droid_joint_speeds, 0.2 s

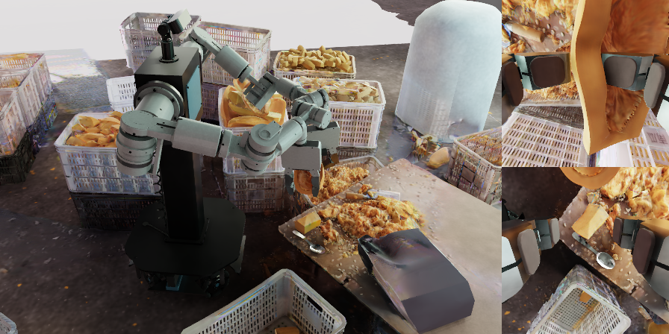R joints -15 94 18 -57 69 84 -26, 522 14 525, 11 20 -97, 98 -16 8, 89. L joints -145 -104 153 -55 -30 106 20, 598 222 497, 7 26 -96, -97 -20 -12, 5. Camera 456 -1499 1675, -9 82 -56, 99 10 0

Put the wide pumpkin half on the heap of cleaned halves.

[0.00, 0.00, 0.00, 0.00, 0.00, 0.00, 0.00, 0.12, -0.31, -0.23, 0.36, 0.33, 0.80, 0.62, -0.44, 1.00]
